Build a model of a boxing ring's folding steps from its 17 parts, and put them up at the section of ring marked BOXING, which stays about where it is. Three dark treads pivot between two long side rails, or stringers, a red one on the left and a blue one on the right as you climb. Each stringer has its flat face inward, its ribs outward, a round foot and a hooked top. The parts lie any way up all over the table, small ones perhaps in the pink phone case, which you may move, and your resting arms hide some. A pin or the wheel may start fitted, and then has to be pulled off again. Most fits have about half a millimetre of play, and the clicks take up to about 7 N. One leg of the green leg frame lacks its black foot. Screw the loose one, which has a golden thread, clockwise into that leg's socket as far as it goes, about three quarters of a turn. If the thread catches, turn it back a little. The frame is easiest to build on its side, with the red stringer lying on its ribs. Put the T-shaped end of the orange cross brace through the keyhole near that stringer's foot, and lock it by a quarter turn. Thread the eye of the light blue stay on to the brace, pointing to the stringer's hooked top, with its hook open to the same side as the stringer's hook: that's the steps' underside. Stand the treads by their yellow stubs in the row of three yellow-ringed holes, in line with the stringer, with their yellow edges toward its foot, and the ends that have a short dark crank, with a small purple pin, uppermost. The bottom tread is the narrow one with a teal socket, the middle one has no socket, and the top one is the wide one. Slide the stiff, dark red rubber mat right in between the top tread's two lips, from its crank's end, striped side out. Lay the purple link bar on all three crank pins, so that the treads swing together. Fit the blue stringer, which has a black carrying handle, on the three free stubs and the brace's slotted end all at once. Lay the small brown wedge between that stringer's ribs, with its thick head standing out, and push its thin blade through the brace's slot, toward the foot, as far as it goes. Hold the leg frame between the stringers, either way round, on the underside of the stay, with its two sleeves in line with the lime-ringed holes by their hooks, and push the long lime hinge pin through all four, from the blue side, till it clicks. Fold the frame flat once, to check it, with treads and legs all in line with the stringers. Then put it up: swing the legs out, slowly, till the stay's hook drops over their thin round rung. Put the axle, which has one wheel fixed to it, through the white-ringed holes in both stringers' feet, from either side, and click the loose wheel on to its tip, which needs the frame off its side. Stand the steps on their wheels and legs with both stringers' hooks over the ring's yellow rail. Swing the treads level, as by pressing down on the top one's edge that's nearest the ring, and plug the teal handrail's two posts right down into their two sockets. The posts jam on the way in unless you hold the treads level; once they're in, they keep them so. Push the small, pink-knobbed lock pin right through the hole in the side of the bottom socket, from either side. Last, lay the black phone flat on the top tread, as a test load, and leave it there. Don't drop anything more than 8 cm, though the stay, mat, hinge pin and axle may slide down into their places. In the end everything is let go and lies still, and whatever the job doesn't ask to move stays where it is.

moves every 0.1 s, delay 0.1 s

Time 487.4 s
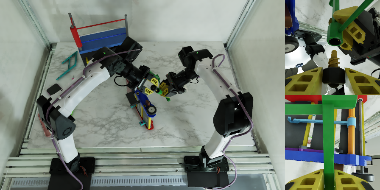C560 R519685357430568479537509407010 L513666352572569489554454570023

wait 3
L503502504501500499490
L505504507502501497490
L506507508
L507511508501500498490
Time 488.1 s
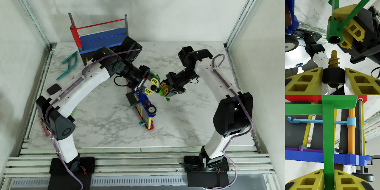C560 R519685357430568479537509407010 L513665351572568489554454570023

L506514508
L506517507
L506518507
L506519507
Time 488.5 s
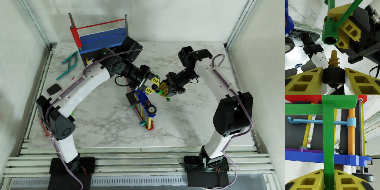C560 R519685357430568479537509407010 L514665352573567490554452569023

L506519506
L506518506
L506519505499500501490
L505519504498500502490
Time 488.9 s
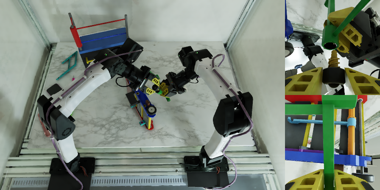C560 R519685357430568479537509407010 L515667353574567490554452569023

L504518504
L504518504
L504518504
L504518505
L504518505
L504518505
L503517504
L503515504
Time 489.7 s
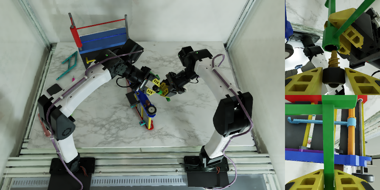C560 R519685357430568479537509407010 L515669353573567490554452569023

L503510504
L502505503
hold
hold
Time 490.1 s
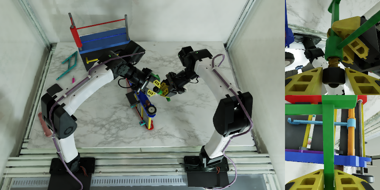C560 R519686357430569479537509407010 L516672354572568488555454570023

hold
L500500501
L500501502500499498490
L500502502
L500503503501498497490
R497496498
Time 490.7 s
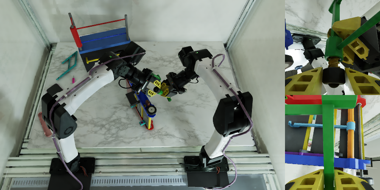C560 R520687357432571479537508407010 L517673354573567488554453570023

R496495498499500503491 L498498500
R495494497499500504491 L497497498500499500525
R495494497499500504491 L497497498500499500525
R495494497499500503491 L496497499500499500521
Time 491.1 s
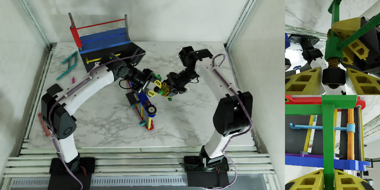C560 R521687358432571480537508407010 L517674354574566489553452570026

L496497499
R502502499 L496496498
R503502500501500497491 L497495498
R504502501501500497491 L498494498
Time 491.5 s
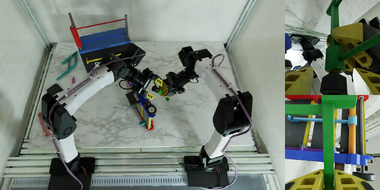C560 R519685357429567478537509407010 L517675354574567489553454571047

R504502501 L498493499
R504502500 L491501503509499508500
R503502500 L484510508516498518500
R503502500 L484510510520498521500
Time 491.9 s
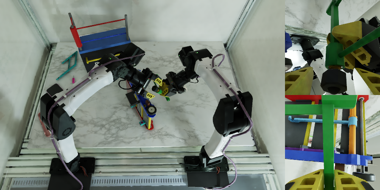C560 R519685357429567479537509407010 L517674354574567490552453571047

R502501499 L487504508521499521500
L491501507520501519500
L491501507519501518500
L491503508519501518500
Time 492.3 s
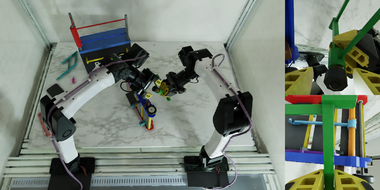C560 R519686357431569479537509407010 L514674356562579506560449562047

L491506509518500519500
L492505509518500519500
L493504510519500519500
L500505503514502515500
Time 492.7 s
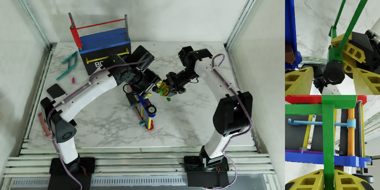C560 R520686357431569479537509407010 L514672356552583519566447552047

L508506497510504512500
L507508498506504509500
L504510502504502508500
L499512506502501508500
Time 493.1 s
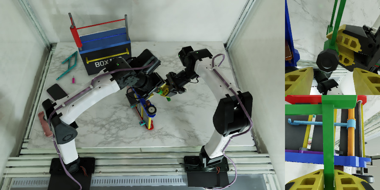C560 R520686357431569479537508407010 L516670353549584524571445545047

L498512508502500508500
L499512507502500507500
L499512507502500507500
L499511506501501506500
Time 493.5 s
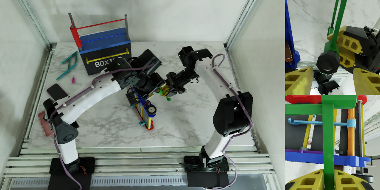C560 R520686357431569479537509407010 L516671354547585525572447545047

L499506503501501504500
L499501501
hold
hold
